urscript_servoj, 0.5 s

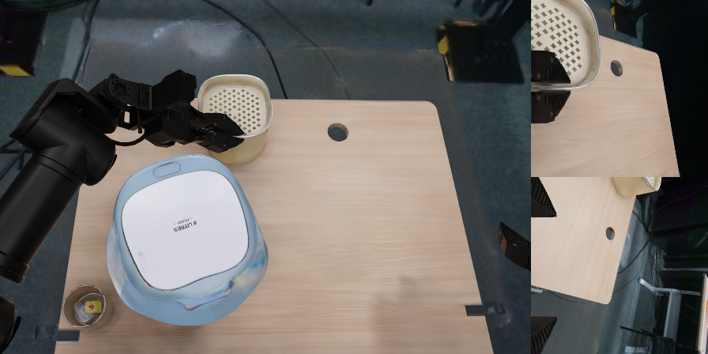R joints 58 -43 -55 -127 -50 32 28, 374 -461 212, 76 28 -59, 35 -94 1, 108. L joints -45 22 -41 -66 -2 8 -64, 557 -1 126, 15 -75 -64, -98 -1 -20, 9. Camera 145 1 855, 41 -7 -91, -3 -100 7
servoj([1.0145, -0.7480, -0.9566, -2.2238, -0.8747, 0.5581, 0.4886]) # right
rq_move(0) # right
servoj([-0.7885, 0.3829, -0.7131, -1.1435, -0.0296, 0.1358, -1.1226]) # left
rq_move(234) # left

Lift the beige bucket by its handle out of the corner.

servoj([1.0151, -0.7485, -0.9566, -2.2236, -0.8757, 0.5571, 0.4876]) # right
servoj([-0.9061, 0.4783, -0.9607, -1.1426, 0.1794, 0.1270, -1.0070]) # left
rq_move(255) # left
